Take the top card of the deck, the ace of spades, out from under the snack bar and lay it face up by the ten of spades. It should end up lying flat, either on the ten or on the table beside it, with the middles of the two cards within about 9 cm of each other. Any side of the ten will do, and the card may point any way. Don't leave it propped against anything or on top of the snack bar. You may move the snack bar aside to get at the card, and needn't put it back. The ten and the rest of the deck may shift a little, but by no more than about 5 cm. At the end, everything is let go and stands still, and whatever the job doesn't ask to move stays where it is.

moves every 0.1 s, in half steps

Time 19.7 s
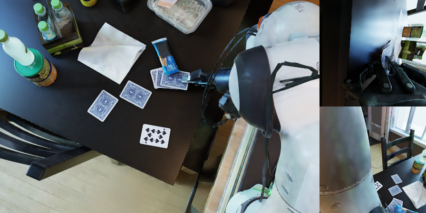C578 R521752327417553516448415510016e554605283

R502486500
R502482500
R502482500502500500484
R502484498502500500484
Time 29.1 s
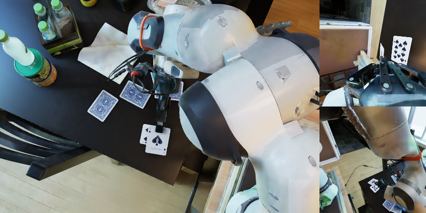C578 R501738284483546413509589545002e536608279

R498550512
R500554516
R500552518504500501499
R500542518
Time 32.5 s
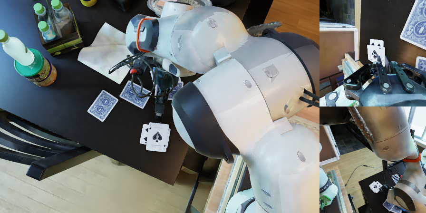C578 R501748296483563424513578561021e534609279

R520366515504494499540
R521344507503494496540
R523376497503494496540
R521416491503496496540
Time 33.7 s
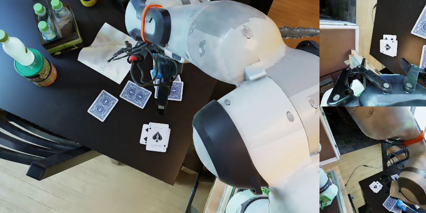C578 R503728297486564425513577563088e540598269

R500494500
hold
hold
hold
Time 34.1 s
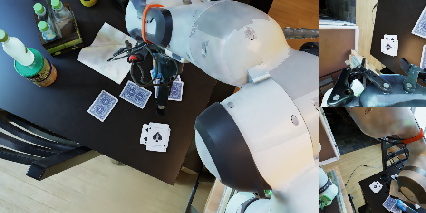C578 R503727297485564425513576563088e540597269

hold
R500504502
R500504502
R500504502
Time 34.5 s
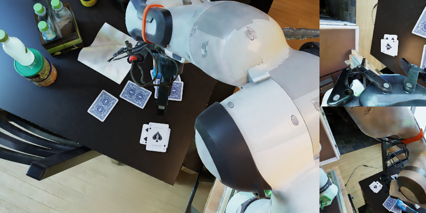C578 R503727297485564425513577563088e540597269

R500504502
R500504502
R500504502
R500504502
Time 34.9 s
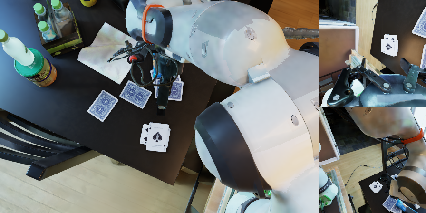C578 R503727297485564425513577563088e540597269

R500504502
R500504502
R500504502
R500504502
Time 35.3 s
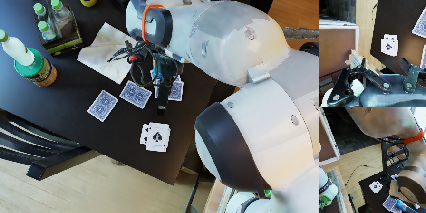C578 R503727297485564425513577563088e540597269

R498502502
R498502502
R497502504
R497502504
R497502504
done
